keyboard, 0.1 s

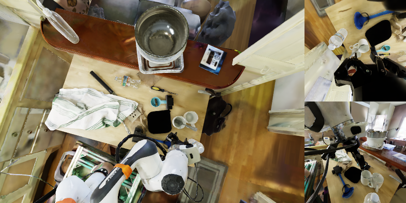R 152 758 -104, 27 92 29, -85 9 51, 56. Camera 989, 0 99 12, 100 0 0

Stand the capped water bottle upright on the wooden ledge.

> d20 r5 s17 i2 e4 l1 x1
